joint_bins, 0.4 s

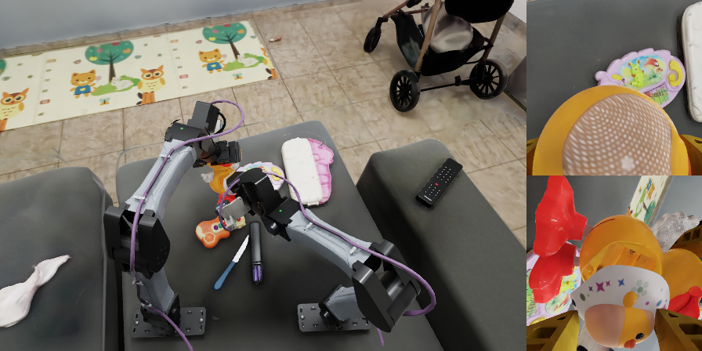R joints 41 80 53 -7 6 -99, 327 34 199, 69 47 -56, 32 49 81, 48. L joints -17 105 100 -58 5 -19, 420 85 213, 41 -21 -89, -3 -98 22, 83. Camera -109 -17 935, 54 -3 -84, -3 -100 1

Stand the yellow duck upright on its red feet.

128 130 127 132 127 127 121 128 128 128 128 128 128 116
